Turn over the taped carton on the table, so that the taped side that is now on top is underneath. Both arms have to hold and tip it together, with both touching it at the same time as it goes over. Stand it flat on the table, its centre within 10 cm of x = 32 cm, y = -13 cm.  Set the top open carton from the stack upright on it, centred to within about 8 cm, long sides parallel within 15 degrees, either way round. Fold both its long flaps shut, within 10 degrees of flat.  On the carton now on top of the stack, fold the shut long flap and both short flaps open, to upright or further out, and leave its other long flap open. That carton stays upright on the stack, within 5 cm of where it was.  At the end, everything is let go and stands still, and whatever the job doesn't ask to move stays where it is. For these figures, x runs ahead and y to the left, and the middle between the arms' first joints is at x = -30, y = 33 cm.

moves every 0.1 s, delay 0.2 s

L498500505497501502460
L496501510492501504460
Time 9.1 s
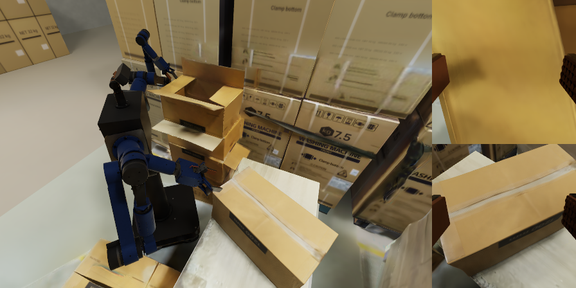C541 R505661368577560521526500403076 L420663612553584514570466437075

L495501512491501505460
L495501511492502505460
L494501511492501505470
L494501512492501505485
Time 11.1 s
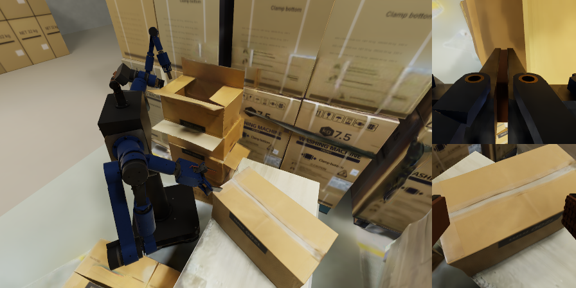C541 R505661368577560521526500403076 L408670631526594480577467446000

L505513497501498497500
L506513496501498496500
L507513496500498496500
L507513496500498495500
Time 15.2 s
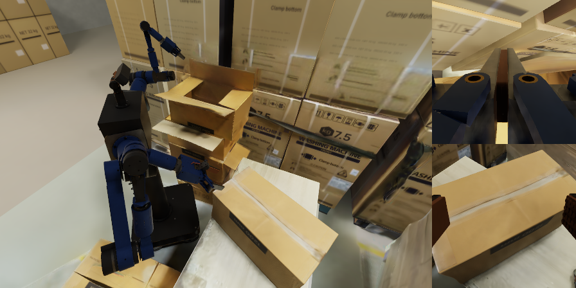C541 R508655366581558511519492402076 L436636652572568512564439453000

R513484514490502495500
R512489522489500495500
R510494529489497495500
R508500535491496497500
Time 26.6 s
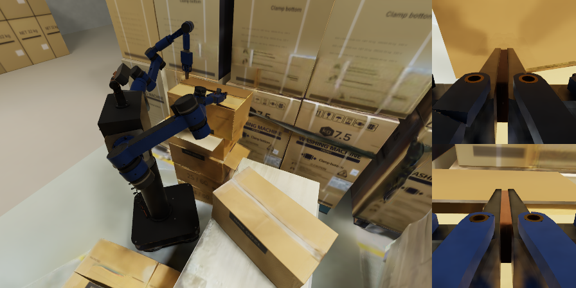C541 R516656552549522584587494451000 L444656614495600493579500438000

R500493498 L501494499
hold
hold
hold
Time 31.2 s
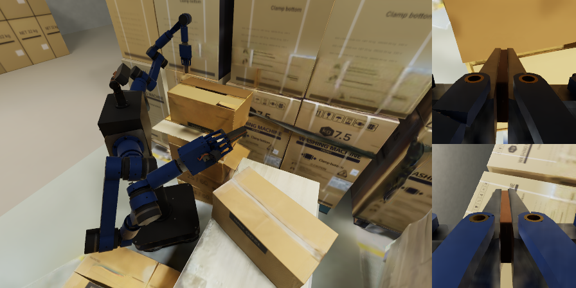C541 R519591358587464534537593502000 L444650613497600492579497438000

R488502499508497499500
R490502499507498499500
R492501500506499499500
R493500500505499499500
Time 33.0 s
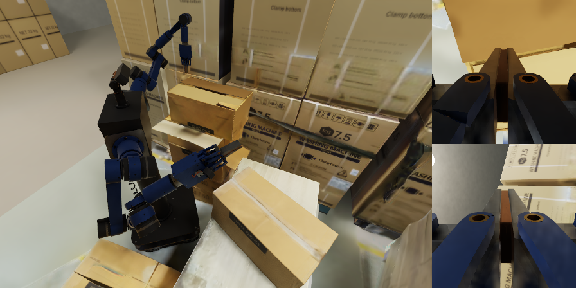C541 R519597343588459524538591515000 L444650613497600492579497438000

R537529433499511506500
R541536429499511508500
R544541428498511509500
R546546429499510511500
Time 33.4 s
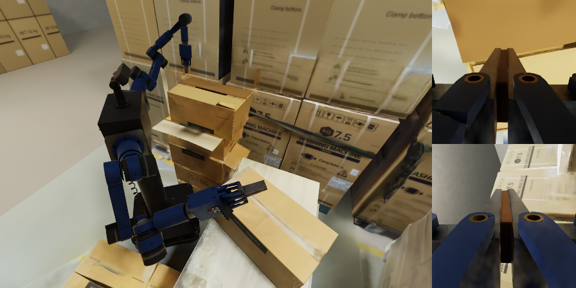C541 R536611314594468509531595508000 L444650613497600492579497438000

R548553432500509513500
R550559437499508514500
R550563444500505515500
R549566452500503516500
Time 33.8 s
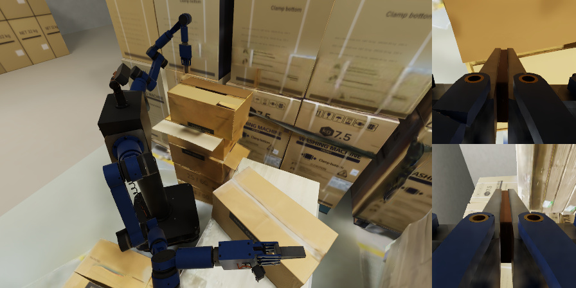C541 R556635284599488496512599502000 L444650613497600492579497438000

R548568462499501517500
R545567474500499517500
R543567484500497518500
R538565494499495518500
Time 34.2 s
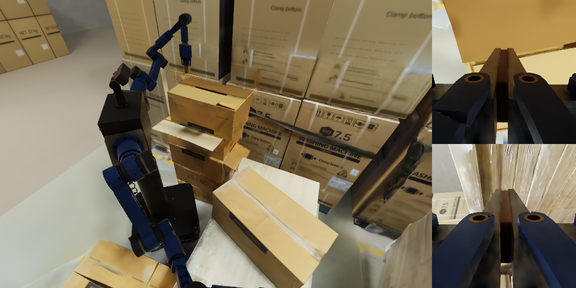C541 R577666267599514494486599502000 L444650613497600492579497438000

R533561504499493517500
R529556512499491517500
R524550519500489515500
R518545523500489514500
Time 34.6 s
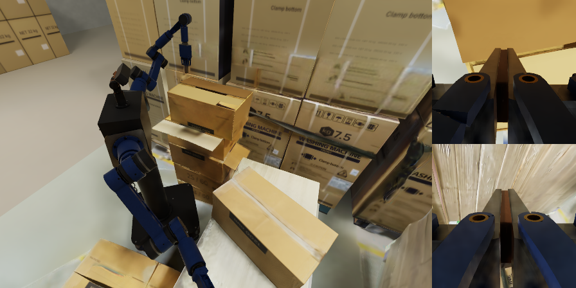C541 R591695269591541503459591496000 L444650613497600492579497438000

R513537525499489513500
R509532528499488512500
R505527527499489510500
R503520525499490508500
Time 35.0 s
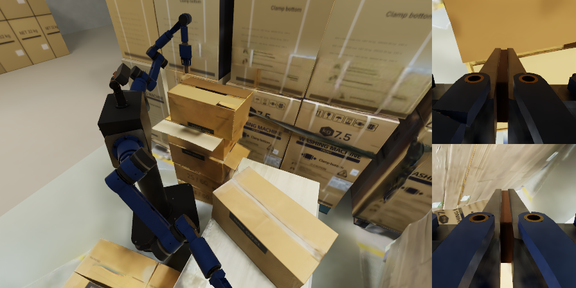C541 R597713280579559518443581486000 L444650613497600492579497438000

R500515522499491506500
R499510517499493505500
R499507513499495504500
R500503507499497502500
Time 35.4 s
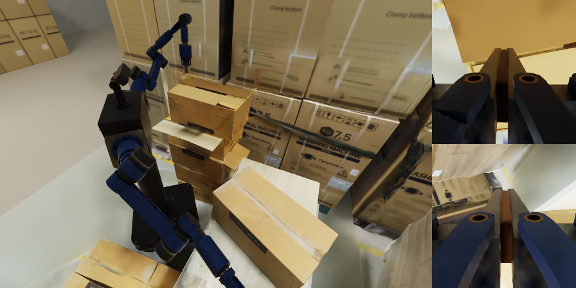C541 R597721289569567527437574477000 L444650613497600492579497438000

R501501503
hold
hold
hold
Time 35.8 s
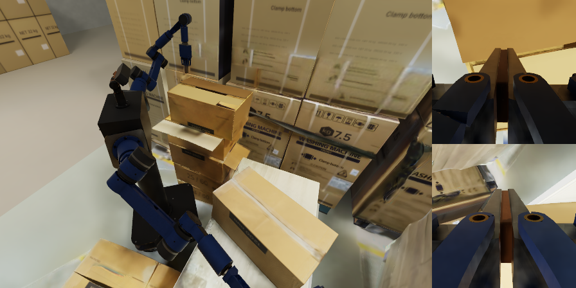C541 R597721291567569528436573475000 L444650613497600492579497438000

hold
L501500499
L504499495503498500500
L507497490507497500500
L511496485510497500500
L514495480512495499500
L515495476514495497500
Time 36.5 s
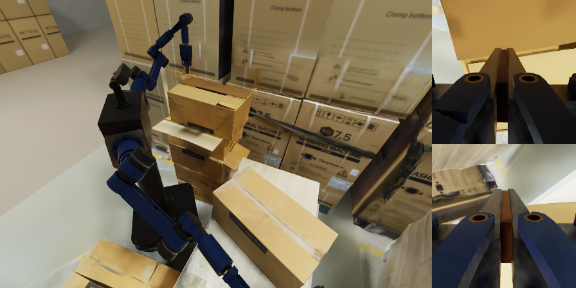C541 R597721291567569528436573475000 L447649609497600501581503442000

L516494473517494496500
L517493470518494494500
L517493466519494491500
L515494465519494489500
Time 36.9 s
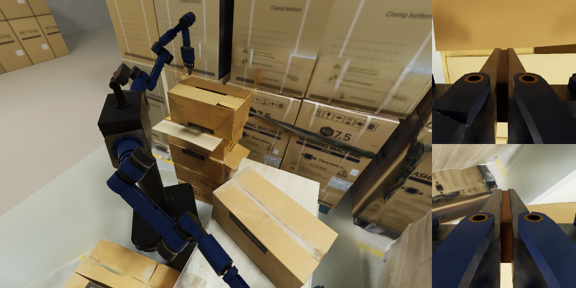C541 R597721291567569528436573475000 L454646598502597525587510453000

L514495464518495487500
L513495463517496484500
L511495463516497483500
L509497463515499483500
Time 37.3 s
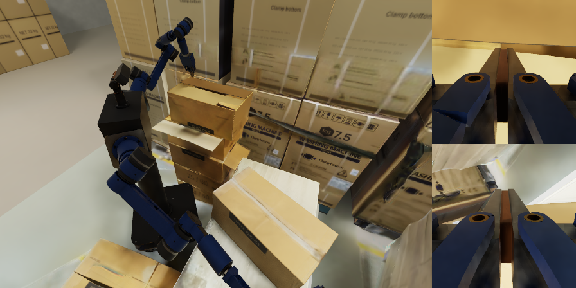C541 R597721291567569528436573475000 L460644583517585551593503464000

L507498465513500482500
L505499468510500483500
L503499472508501484500
L502500476507502486500
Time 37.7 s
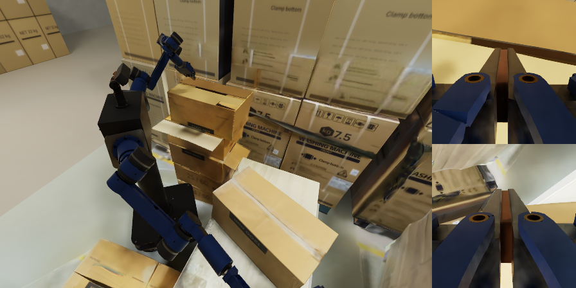C541 R597721291567569528436573475000 L463643569536566566593484466000

L502501480505502489500
L501501485503502492500
L500500492502501495500
L500500496
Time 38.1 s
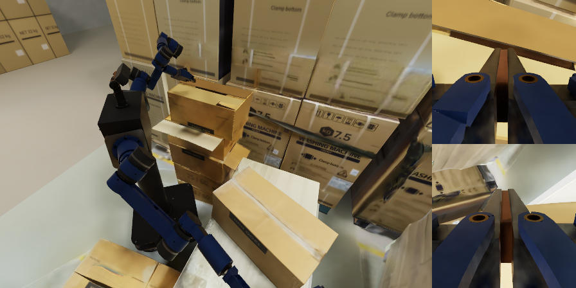C541 R597721291567569528436573475000 L464643560548554569588470462000

hold
hold
hold
hold
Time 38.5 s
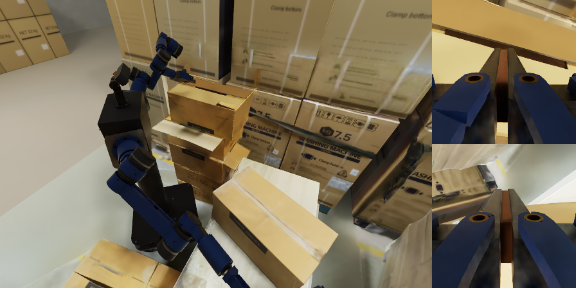C541 R597721291567569528436573475000 L464644559550552570587469461000

L502502498499500500500
L508506492497500497500
L516510482495500494500
L523516473493501492500
L528522465490501491500
L532528458488501490500
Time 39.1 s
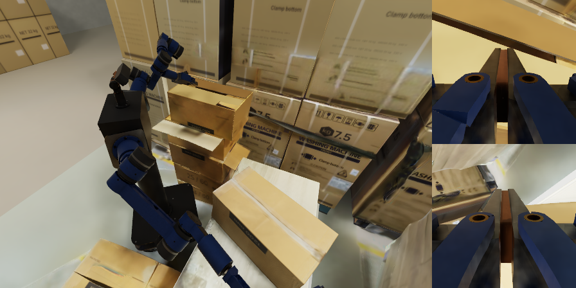C541 R597721291567569528436573475000 L470648552554553565584459464000

L535534450486501488500
L533539443484502489500
L532544437481502490500
L529548432479502490500
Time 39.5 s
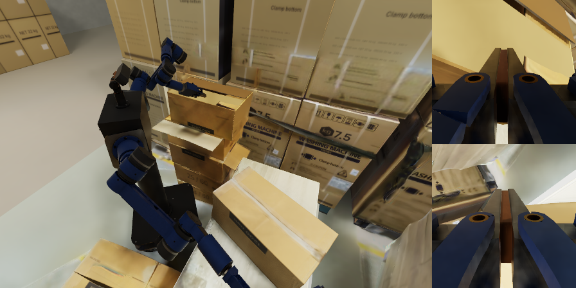C541 R597721291567569528436573475000 L486661531565555552574437475000

L523552428479502491500
L517554426478502493500
L510556424476503495500
L501554425477503497500
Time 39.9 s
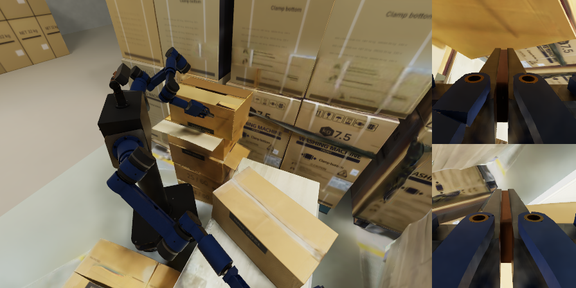C541 R597721291567569528436573475000 L497682500575559531563422498000

L494552428478502500500
L488549431478502501500
L483544436480502502500
L481539443482502503500
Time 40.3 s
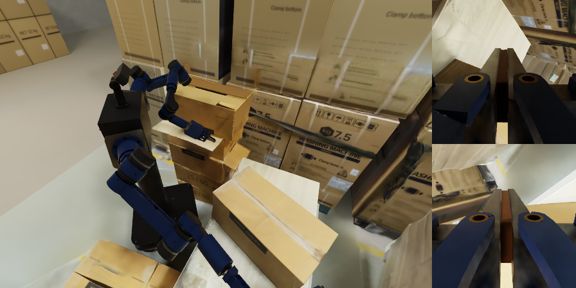C541 R597721291567569528436573475000 L496704468577564506561425525000

L481532452484501503500
L482526462488501504500
L485518472492501503500
L491510484495500502500
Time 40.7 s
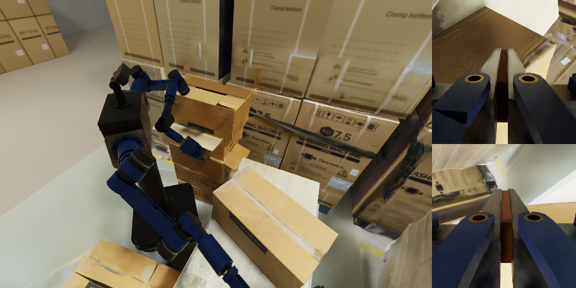C541 R597721291567569528436573475000 L488718446574567488565436541000

L497504495
hold
hold
hold
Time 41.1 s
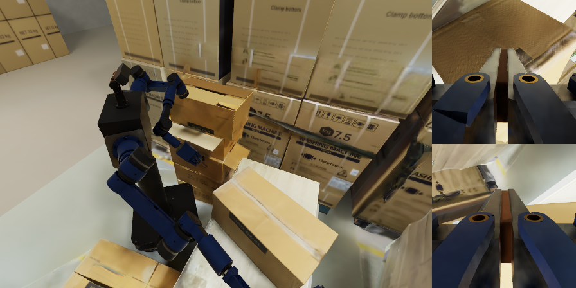C541 R597721291567569528436573475000 L485721442572567485566439543000

hold
R500506501
R501511502
R502514503
R502514503
R501514503
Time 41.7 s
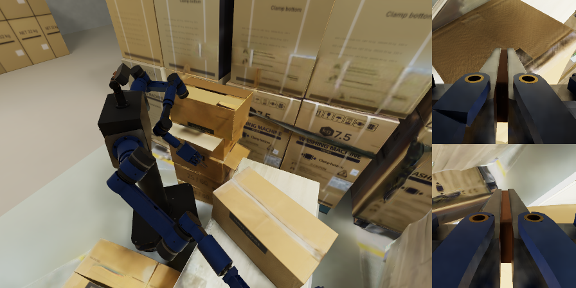C541 R598723291568568528437573475000 L485721442572567485566439543000

R501514502500501501500
R501514503
R502512503
R501513503
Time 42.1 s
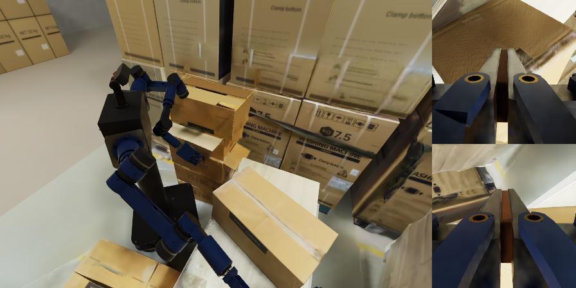C541 R599729292567569527436573475000 L485721442572567485566439543000

R499513504
R499514504500500501500
R499515504
R499513504
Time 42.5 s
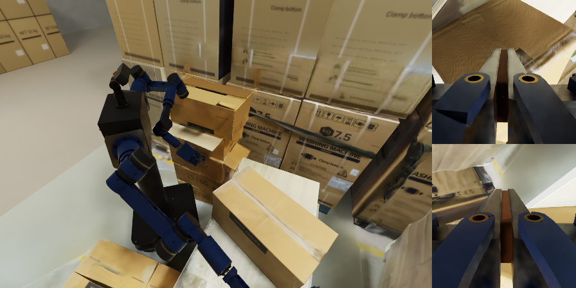C541 R599735294567569528435572475000 L485721442572567485566439543000

R499514505500500501500
R499514504
R499512504
R496508507501499502500
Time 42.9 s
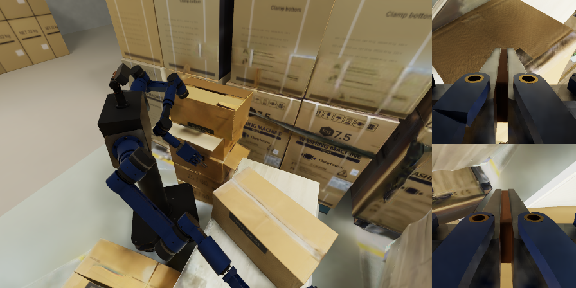C541 R599741295566570527435572475000 L485721442572567485566439543000

R493506510502498503500
R492504510503498502500
R492504511503498502500
R492505510503497502500
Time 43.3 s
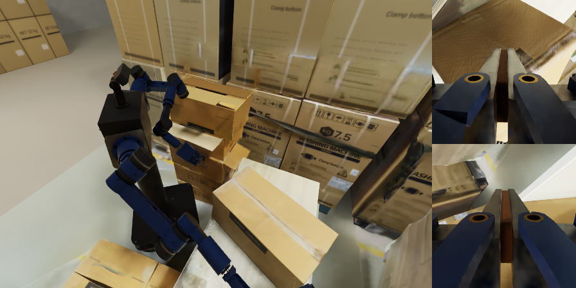C541 R596744299564571531433570475000 L485721442572567485566439543000

R493504510503497502500
R494503507
R493502508502498501500
R490502511503497502500
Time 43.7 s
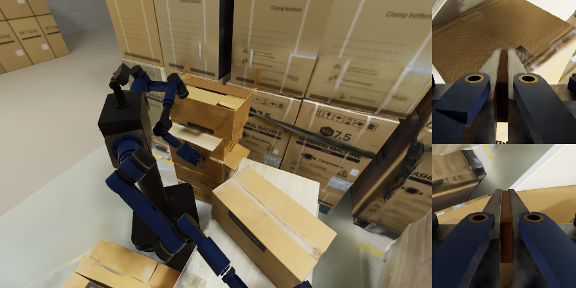C541 R593745303561571535433570475000 L485721442572567485566439543000

R490501510502498502500
R491500510502498502500
R490501511503497502500
R490500510503498502500
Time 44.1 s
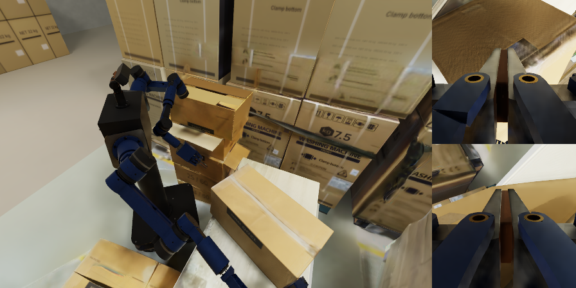C541 R589745307557572540431569475000 L485721442572567485566439543000

R490501509502498502500
R492502509502498501500
R493501508502498501500
R492501508502498501500
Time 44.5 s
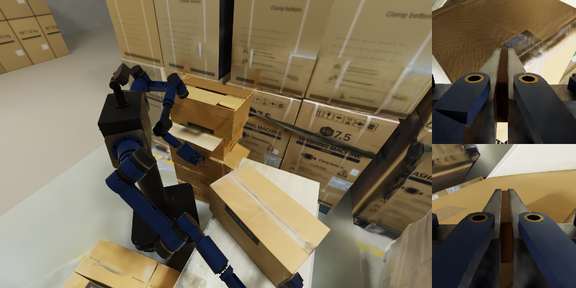C541 R585745311554571544430568476000 L485721442572567485566439543000

R493500507501498501500
R494501507501498501500
R495500506
R495500505501499501500
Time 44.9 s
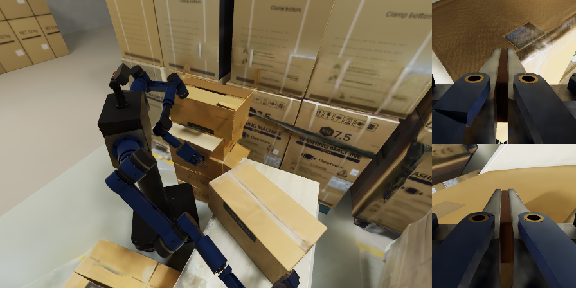C541 R582746314552571548430567475000 L485721442572567485566439543000

R496500504501498501500
R496500504
R496500504501499501500
R496501504
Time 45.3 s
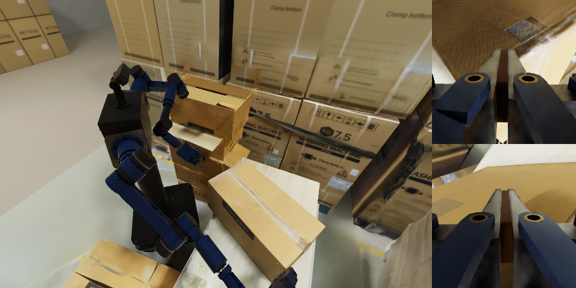C541 R580745316550571550430567474000 L485721442572567485566439543000

R497500503501499500500
R498501503
R497501503
R498500503501499501500
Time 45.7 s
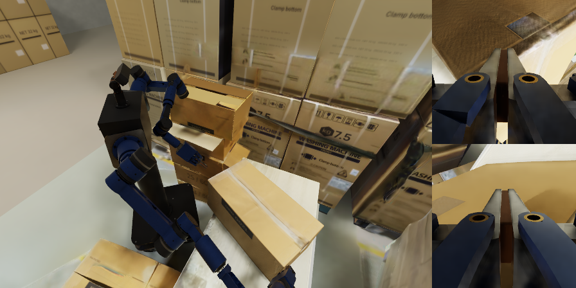C541 R579746317549571551430567474000 L485721442572567485566439543000

R498500502
R498500501
R498500502
R498500502
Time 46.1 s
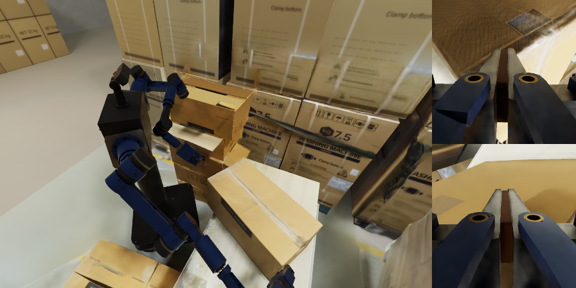C541 R578746318548571552430566474000 L485721442572567485566439543000

R498501502501499500500
R498501502
R498500502
R499500502
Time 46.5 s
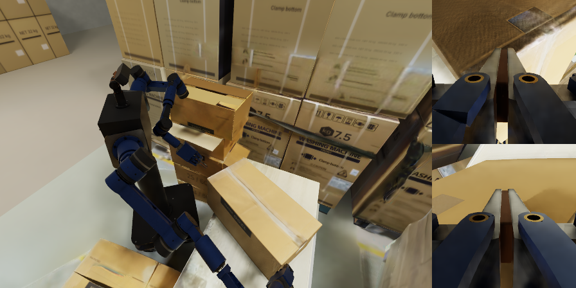C541 R577746319547570553430567474000 L485721442572567485566439543000

R498500502501500501500
R498500502
R499500501
hold
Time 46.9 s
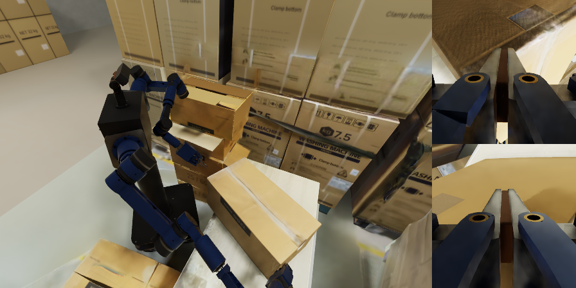C541 R577746320547570554430566474000 L485721442572567485566439543000

hold
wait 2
L500506499
R500500500500499500500 L500512499
L501514499
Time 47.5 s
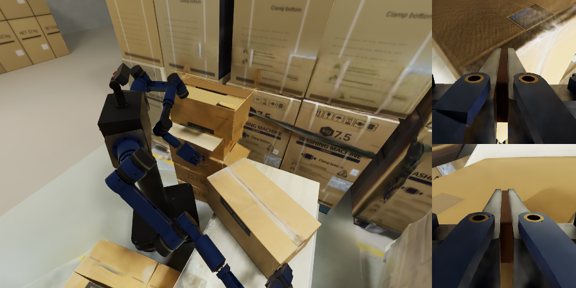C541 R576746320547570554430566475000 L486721442573567485566439544000

L500515499500501501500
L500515499
L500515500500500502500
L500511500
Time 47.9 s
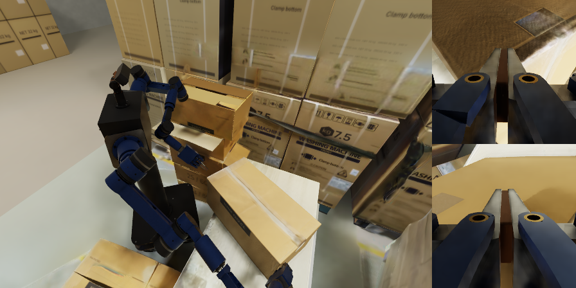C541 R576746320547570554430566474000 L487727442572568485566439544000

R500500500499499499500 L501510499
L501513498
L501515499500500502500
L501514499
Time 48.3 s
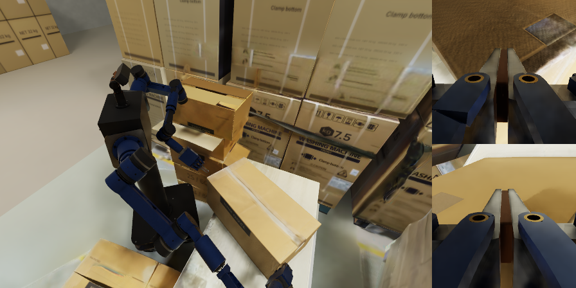C541 R576746320547570554430567473000 L487732441571569485567440544000

L501514499
L500514499500501501500
R500500500500499499500 L500511499
L502509498
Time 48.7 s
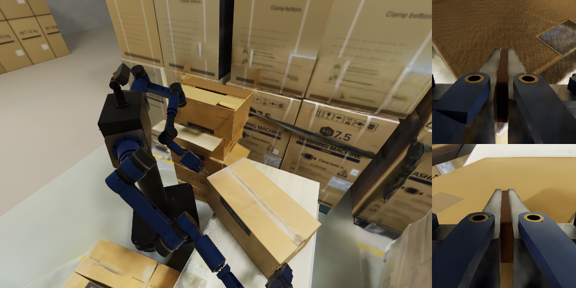C541 R576746320547570554430567473000 L487738441570570484568442544000

L504508497
R500500500500499499500 L504508497
L503507497
L503507497
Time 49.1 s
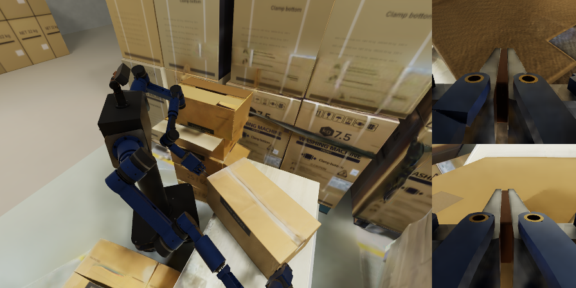C541 R576746320547570554431567472000 L489742440569570484568442544000

L502506497
R500500500499499499500 L502505498
L502505498499501500500
L502505498
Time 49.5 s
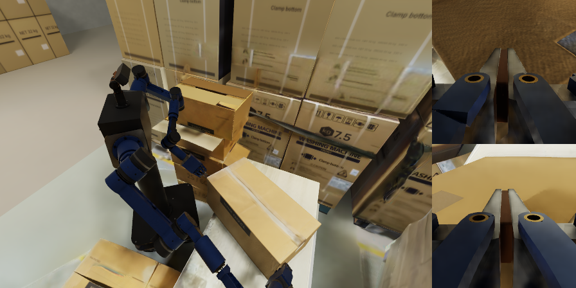C541 R576746320547570554432568472000 L490744439569570484569442544000

L502504499
L501503498
L501503498
L501502499
